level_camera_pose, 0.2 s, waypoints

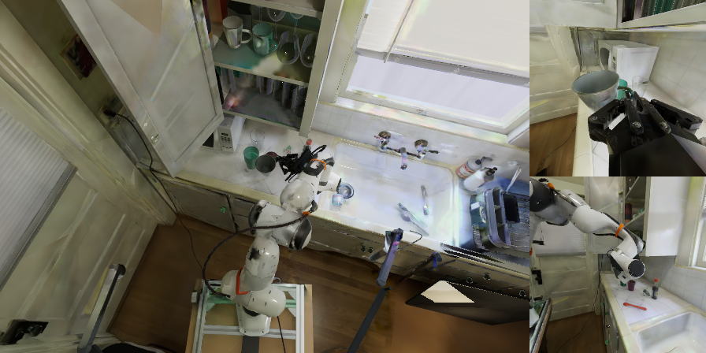R 85 1278 749, -77 29 57, 59 -1 81, 14. Camera 1493, 1 89 45, 100 -1 0
R521820437423529557559499581014

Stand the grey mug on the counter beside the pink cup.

R525837440420526554555500583000
